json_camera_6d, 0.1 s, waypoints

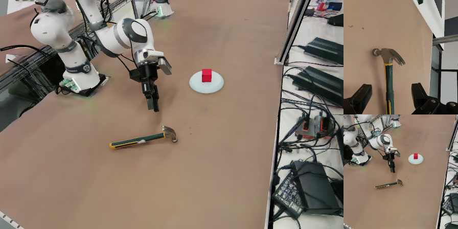R -70 -17 722, 17 98 -10, -16 -8 -98, 63. Camera 646, -11 -66 -75
{"arm": {"position": [-0.070, -0.017, 0.722], "rotation": [0.972, -0.187, -0.143, -0.160, -0.076, -0.984], "gripper": 0.063}}

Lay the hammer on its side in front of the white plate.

{"arm": {"position": [-0.078, -0.003, 0.717], "rotation": [0.968, -0.198, -0.154, -0.186, -0.154, -0.970], "gripper": 0.063}}
